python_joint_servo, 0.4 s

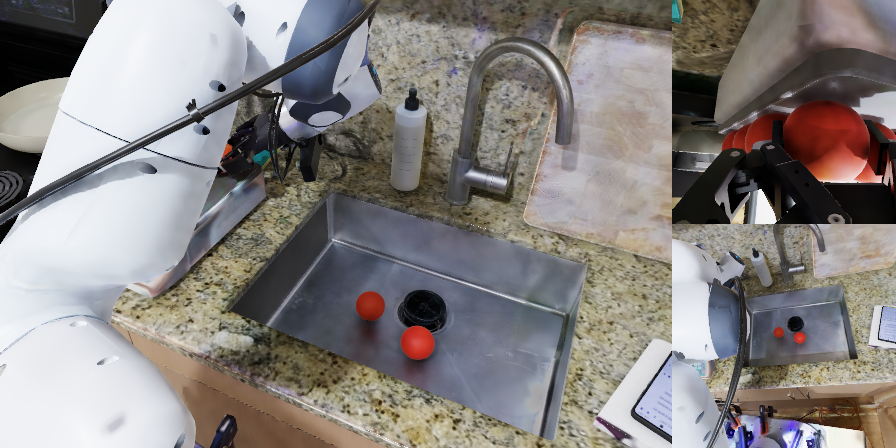R joints -8 38 27 -102 46 117 -132, 541 350 264, -33 77 -54, -90 -44 -8, 57. Camera -92 -307 825, 66 41 -63, 53 -85 0
arm.servo_j([-0.133, 0.666, 0.467, -1.776, 0.811, 2.038, -2.307])
arm.gripper.move(0.057)

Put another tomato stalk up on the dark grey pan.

arm.servo_j([-0.140, 0.667, 0.475, -1.776, 0.796, 2.054, -2.315])
arm.gripper.move(0.017)
